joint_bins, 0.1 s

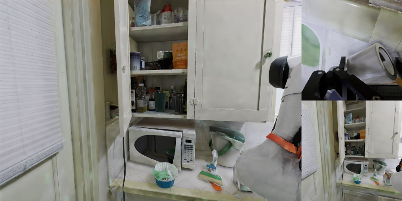R joints -85 24 6 -140 18 184 -69, 77 -553 24, 5 -33 -94, 49 83 -26, 76. Camera -78 423 561, 85 -52 -11, -52 -85 0

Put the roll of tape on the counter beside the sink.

128 128 128 128 128 128 128 109
